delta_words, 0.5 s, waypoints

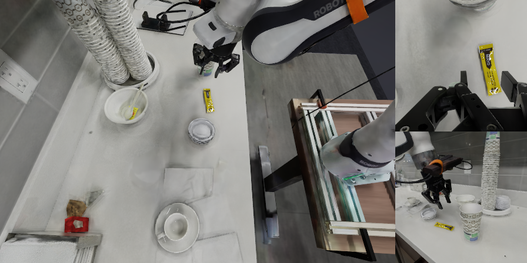R 35 452 447, -20 97 14, 97 22 -10, 47. Camera 584, -1 89 45, 100 1 0

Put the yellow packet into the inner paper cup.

R right 8 down 84 near 55 tipaway 28 ccw 10 tipright 12 close 1
